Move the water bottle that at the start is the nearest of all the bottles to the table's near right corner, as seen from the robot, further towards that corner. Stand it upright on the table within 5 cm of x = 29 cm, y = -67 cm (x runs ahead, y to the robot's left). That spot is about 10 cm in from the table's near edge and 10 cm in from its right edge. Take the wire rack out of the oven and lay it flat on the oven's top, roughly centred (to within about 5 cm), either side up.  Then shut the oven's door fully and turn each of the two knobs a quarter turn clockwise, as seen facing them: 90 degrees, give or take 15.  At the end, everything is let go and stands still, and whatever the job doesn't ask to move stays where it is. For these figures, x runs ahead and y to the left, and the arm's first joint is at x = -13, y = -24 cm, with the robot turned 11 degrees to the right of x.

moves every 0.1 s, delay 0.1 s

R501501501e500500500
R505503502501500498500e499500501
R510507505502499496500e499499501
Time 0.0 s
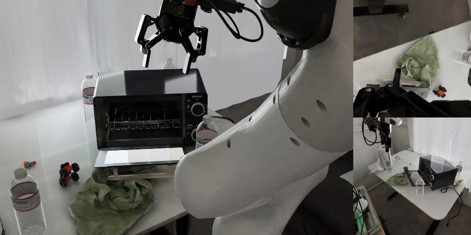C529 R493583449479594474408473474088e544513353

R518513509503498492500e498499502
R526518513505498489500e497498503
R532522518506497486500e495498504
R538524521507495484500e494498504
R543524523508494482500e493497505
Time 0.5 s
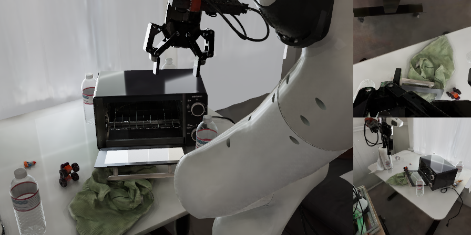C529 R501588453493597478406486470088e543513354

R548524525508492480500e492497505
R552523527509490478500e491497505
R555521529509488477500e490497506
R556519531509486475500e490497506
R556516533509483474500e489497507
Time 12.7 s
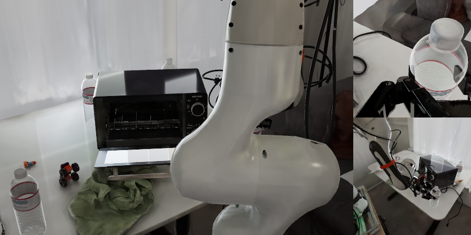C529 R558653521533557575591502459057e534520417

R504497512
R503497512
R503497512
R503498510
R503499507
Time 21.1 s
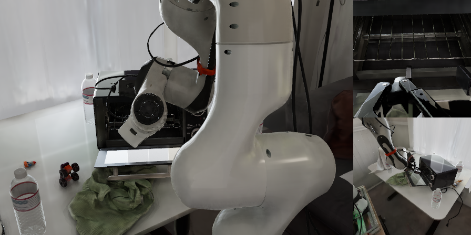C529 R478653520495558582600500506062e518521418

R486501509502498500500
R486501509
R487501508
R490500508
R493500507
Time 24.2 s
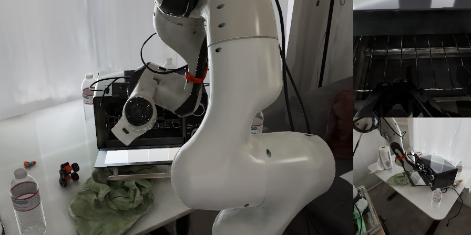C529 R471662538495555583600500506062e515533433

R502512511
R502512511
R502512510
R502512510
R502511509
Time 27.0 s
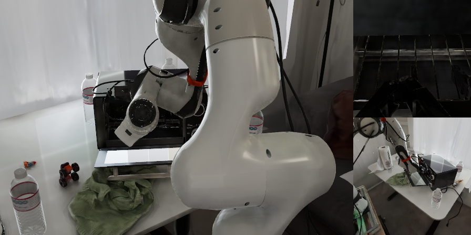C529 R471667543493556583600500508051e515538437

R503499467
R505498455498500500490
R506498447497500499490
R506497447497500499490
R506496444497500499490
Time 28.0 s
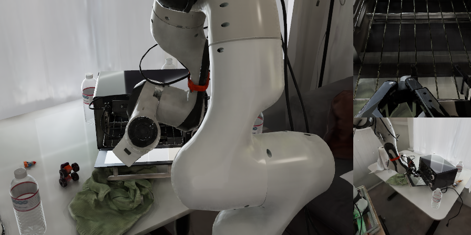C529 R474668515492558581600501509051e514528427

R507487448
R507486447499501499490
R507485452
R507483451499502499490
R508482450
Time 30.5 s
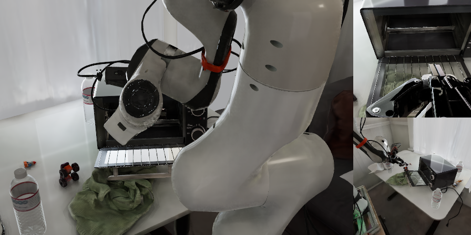C529 R475631488492558581600503508013e523509380

R499542490485498496540
R498541491485497496540
R498535495486498497531
R499523499489498498521
R499519499490498498512
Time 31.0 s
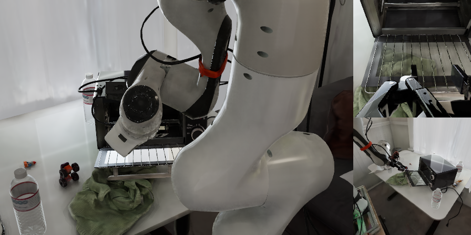C529 R475644484492568573600501509060e522510388

R499516499491498498500
R500515499492498498500
R500514499492499498500
R500513499492499498500
R500513499492499498500
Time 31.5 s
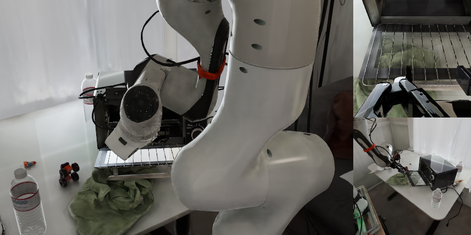C529 R475649483492572569599501510062e521511393

R500512498492499498500
R500511499493499498500
R500508499494499498500
R500505500495499499500
R501503500496499499500
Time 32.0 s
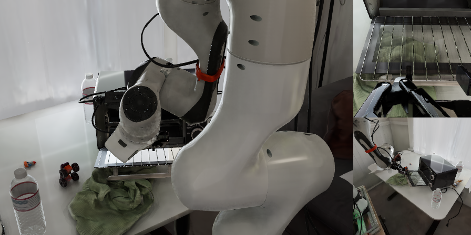C529 R475652483493574567599500510062e520511396

R501502501496499499500
R501501501496499499500
R501501501496499499500
R501501501497499499500
hold
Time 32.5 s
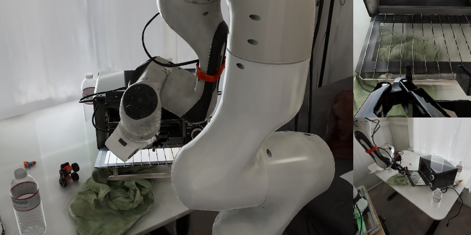C529 R475652483493576565599500511062e520512397

hold
hold
hold
hold
hold
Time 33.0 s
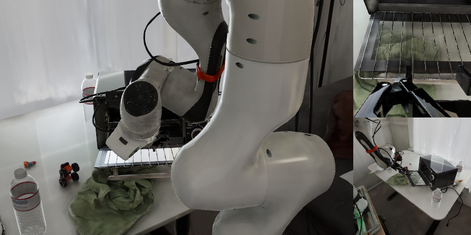C529 R475653483493577564599500511062e520512399

hold
R499510503499500500500
R499520506498500500500
R499520507
R499524509
R499524511499500500500
R499522511
R499517510
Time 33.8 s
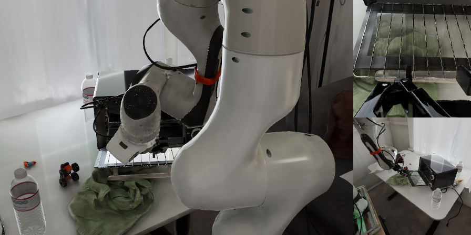C529 R475660484494579560599499512062e519515405

R499515509
R499512508
R499511507
R499507506
R498507506
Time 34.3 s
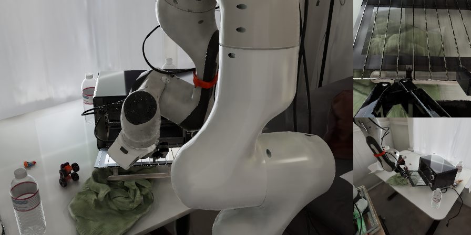C529 R475665485494580559599499512062e518517411

R498507506502501502500
R498508506502501502500
R499507505503501502500
R499507504
R499505502
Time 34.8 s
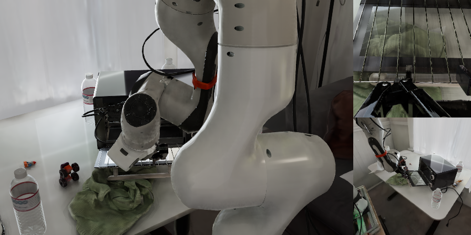C529 R475666486494580560599499511062e518518413

R499504501
R499503500
R499503500
R499502500
R498501499
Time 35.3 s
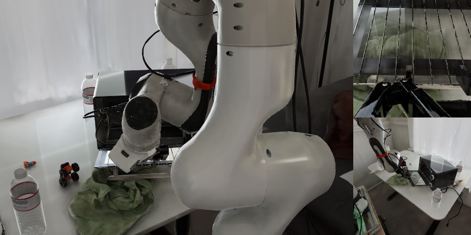C529 R475667487493579561599500511062e517519414

R498501498
R499500498
hold
hold
hold
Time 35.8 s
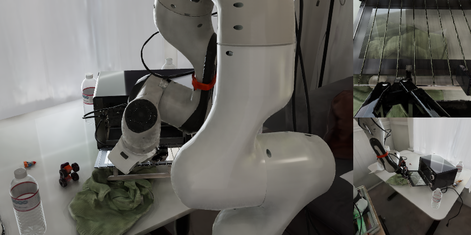C529 R474668487493579561599501511062e517519414

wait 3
R501499498499500499494
R500498498499500499494
R500498498499500499460
R500497498500500500460
R500498499500500500460
R499498500500500500460
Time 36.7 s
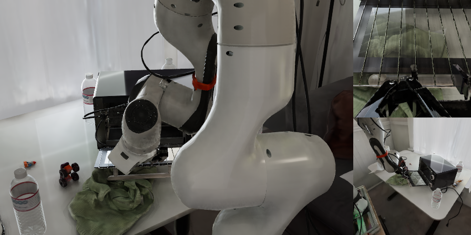C529 R475667487493579561599500511050e517519414

R499498500500500500460
R499498500500500500460
R499498500
R499498500
R499498500
R499498500
R500496493
R501494486
R501493482
R502492480
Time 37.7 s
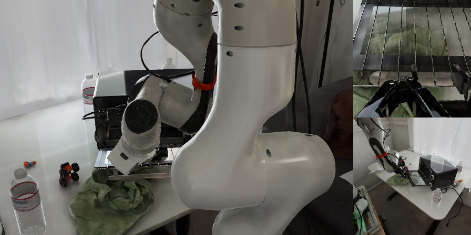C529 R474667484493579561599500511050e517518413

R503492482
R503494488
R504495490
R503495492
R503495492
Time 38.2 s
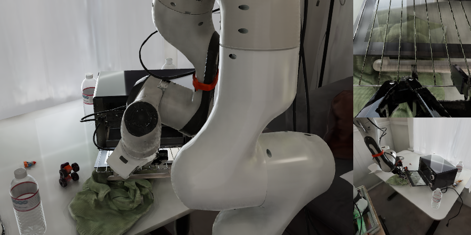C529 R475665479492579561599500512050e517516408

R502494491
R502494491
R501495494
R501496497
R501496499
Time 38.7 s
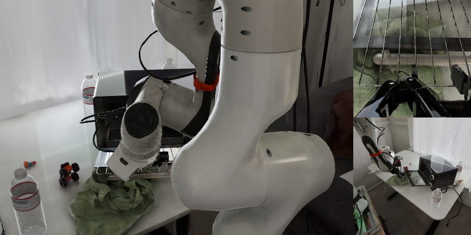C529 R475665476493579561599500512050e518515406

R501497500
R500497501
R500497501
R500497501
R500497502
R500497502
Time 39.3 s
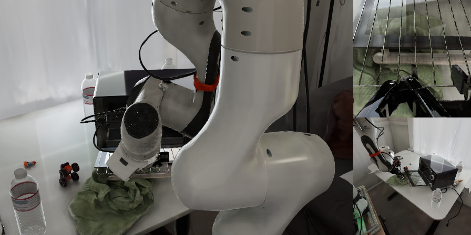C529 R475664476493579561599500511050e518515406

R500498502
R499498502
hold
hold
hold
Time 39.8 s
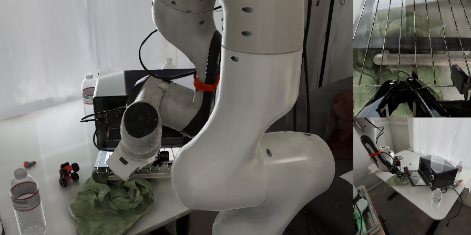C529 R475664477493579561599500511050e518514405

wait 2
R500500500500500500514
R500500500500500500513
R500500500500500500513
R500501500499500500506
hold
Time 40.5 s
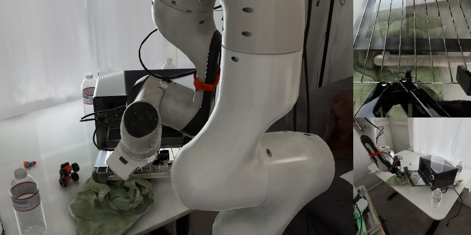C529 R475663477493578562599501511063e518514405

R500502499
R500502499
R500502499
R500502499
R500502499
R500502499
R500504503
R500506506
R500508509
R500510511
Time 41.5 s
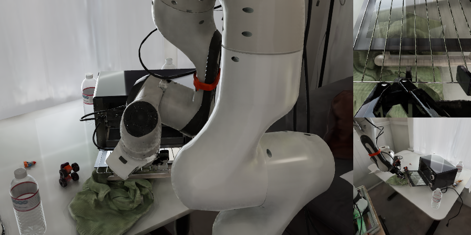C529 R475664477493579561599501510063e518515405

R501511513
R501511514
R501511514
R501509512
R502507510
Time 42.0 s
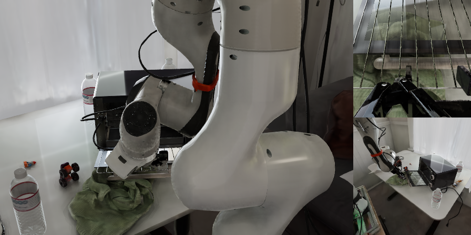C529 R474666479493579560600502509063e517516408

R502505508
R503504507
R503504507
R503504507
R503504506
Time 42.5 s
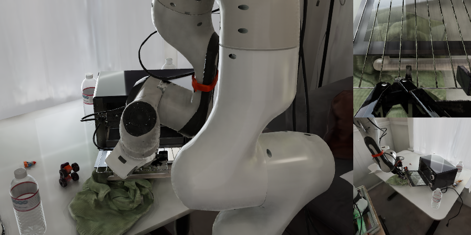C529 R475666480493579560600501510063e517516409

R502503505
R501502503
hold
hold
hold
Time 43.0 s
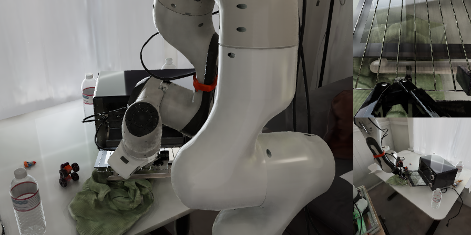C529 R475667481493579560599501511063e517517411

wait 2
R499500500501500500493
R499501501501500500493
R498502500501500500460
R498502499500500500460
R498501499500500500460
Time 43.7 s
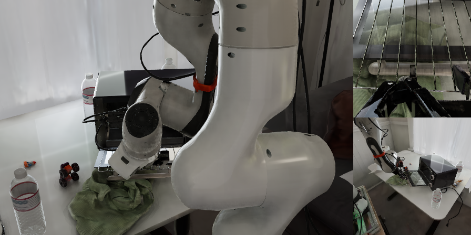C529 R476667482493579561599500511051e517517411

R497501498500500500460
R497501498500500500460
R497501498500500500460
R497501498
R497501498
R498501498
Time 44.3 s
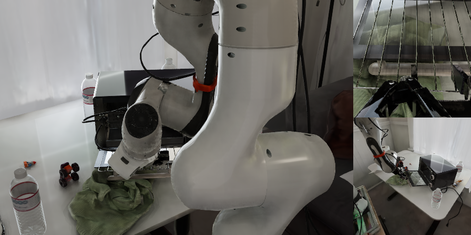C529 R475667482493578562599500511051e517517411

R498501498
R499491498502500501490
R500480497504500501490
R501469497507501501490
R503459498509501501490
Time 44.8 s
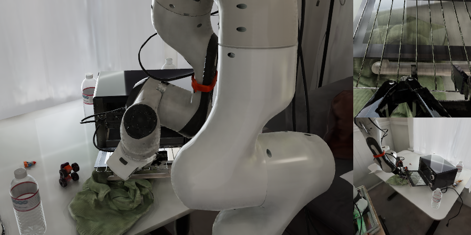C529 R474666481492578562599500512051e517517410

R504462498508502501490
R506469498507502501490
R507477498505502501490
R507484499504503501490
R506487500503503501490
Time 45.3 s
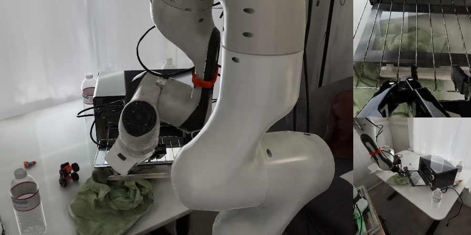C529 R473660481492575566599499513051e518514403

R506489500502503501490
R504489500502502501490
R503491500
R502494500
R501498500
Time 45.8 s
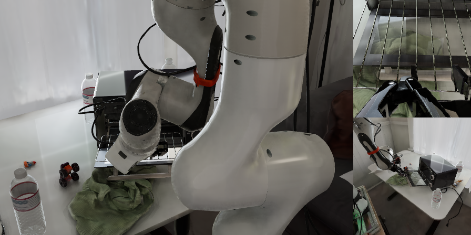C529 R475657481493573568599500511051e519513401

hold
R499503500
R499503500
R499503500
R499503500
R499503500
R499503500
R499503500
R499503500
R499502501
hold
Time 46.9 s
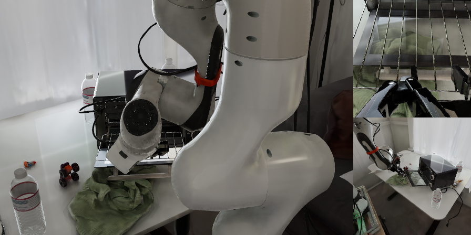C529 R475657480493573568599500511051e519512400

R499500502
R499499502
R499499503
R500485502502500500490
R501471501504500500490
R502453499506499500490
R504438497508498500490
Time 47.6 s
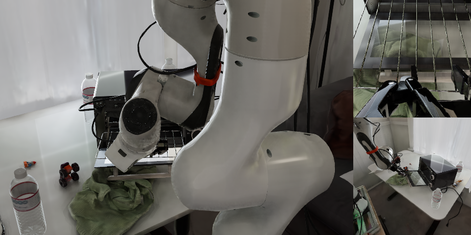C529 R474653482493572569600501510051e520512395

R507429493509497499490
R510426489510497498490
R513431499509498498490
R515438511509498498490
R515459525506498498490
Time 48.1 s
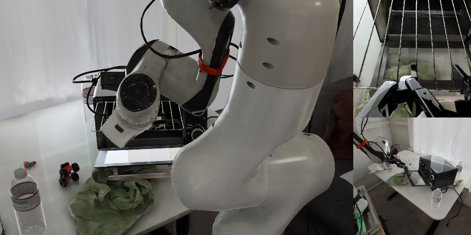C529 R473630485490563577599501512051e523509379

R513478535502499498490
R509492536499498498490
R505501542498497498490
R503506547497497498490
R502508544497497498490
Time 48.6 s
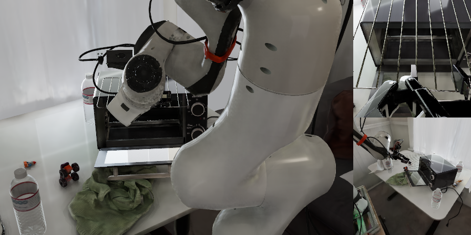C529 R476623497492559580600500510051e524509380

R501509547496497498490
R501509549497496498490
R501508545497496498490
R502508547497496498490
R502508548497496498490
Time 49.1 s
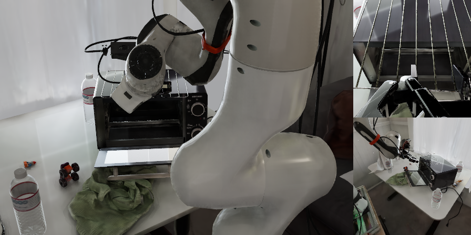C529 R476624514493560580600500509051e523511395

R502507545497496498490
R502507547497496498490
R502507547497496498490
R501506544497496498490
R501509539497496498490
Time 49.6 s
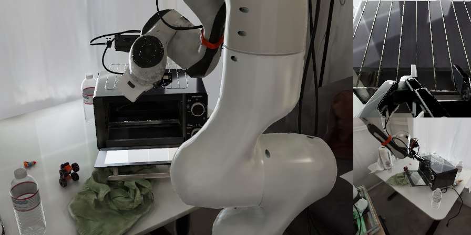C529 R477625530492560580600500510051e522515407

R501511533496497498490
R501512527496497499490
R502510521496497499490
R502511515496497499490
R503511511496497499490
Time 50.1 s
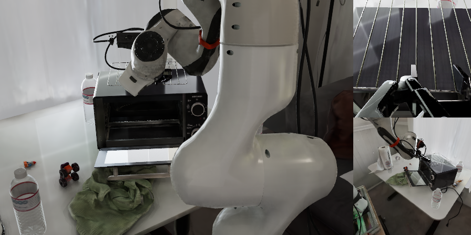C529 R476628539492561579599500511051e522519416

R503511508495497498490
R503511507495498498490
R503511507495498498490
R502511506496497499490
R501509505496497499490
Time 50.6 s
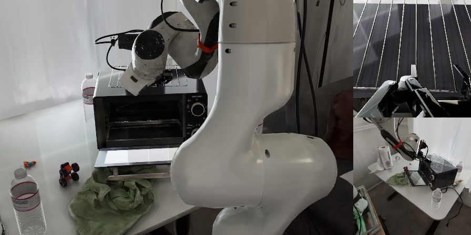C529 R477631542492564577599500510051e522521420

R501507504497497499490
R501504503498497499490
R501502501498497499490
R501502500498497498490
R502501500498497498490
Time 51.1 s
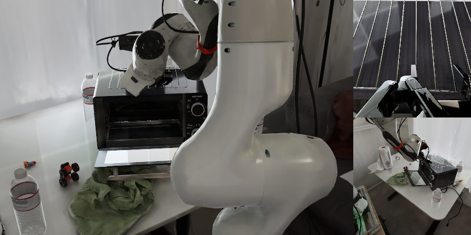C529 R477632542492565576599500511051e522522421

R502501500
hold
hold
hold
R499502500
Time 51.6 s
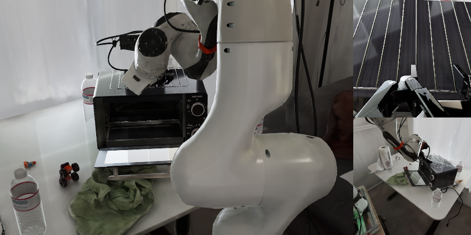C529 R477632543491566575599499513051e522522422

R499502500
hold
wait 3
R501503499
R501505499
R501504499500500500514
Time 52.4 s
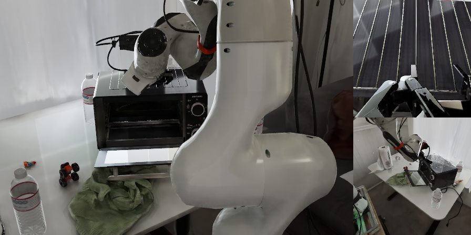C529 R477633543491566575599499513051e522523422

R501503500500500500514
R501502500501500500514
R501501500501500500507
hold
R501498501
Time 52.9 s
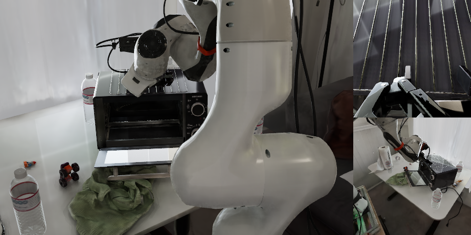C529 R477634542491567574599498513065e522523422

R501497501
R501498501
R500498500
hold
hold
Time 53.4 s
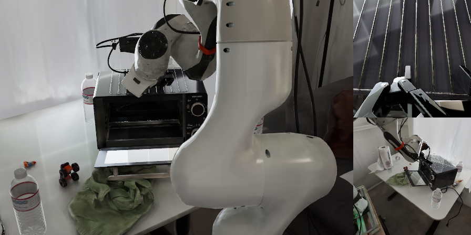C529 R477634542491566575599498514065e522523422

R502486490
R504474479
R510473465501501500460
R515476452500502500460
R517482447500502500460
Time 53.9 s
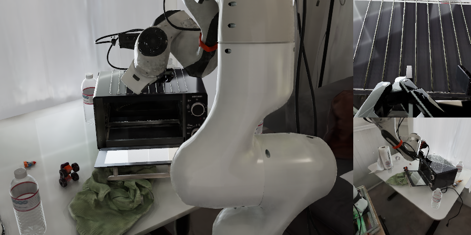C529 R477628539491565576599499513051e522520417

R522495446501503500460
R525506447502503500460
R528514449503504500469
R528518450503505500479
R527518451503505500489
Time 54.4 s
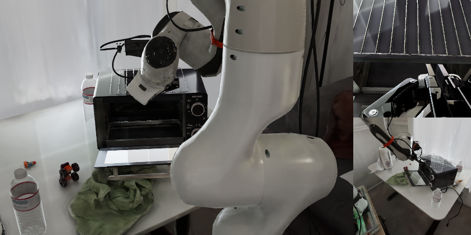C529 R485631523492563577599499511002e524514406

R527517451503505500500
R527516451504505500500
R528515451504504500500
R527514451504504500500
R527514451504504500500
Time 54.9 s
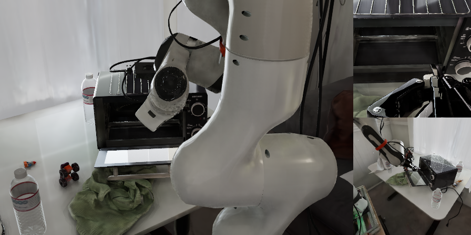C529 R493640508496561579600499506000e524512399

R527515451504504500500
R526515452505504500500
R525518454505504500500
R524521456505504500500
R523524457504504500500
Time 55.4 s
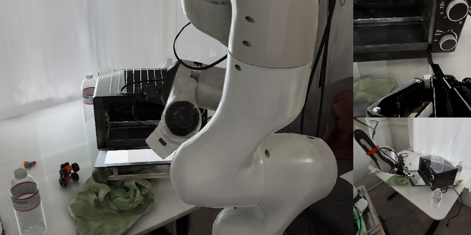C529 R502648494499557582600500501000e524511396

R519530464503503500500
R515535472
R510537479
R508536484
R505533489
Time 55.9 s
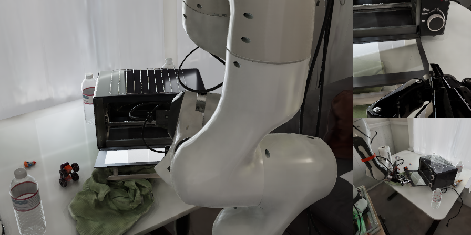C529 R508658486501554584600500499000e523512401

R505529492
R505524494
R505520495
R505517497
R505515498
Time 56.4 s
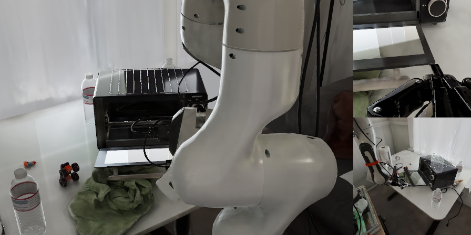C529 R508666484500554584600501499000e522516410

R506515498
R506515498
R507513498
R507510498
R507507498
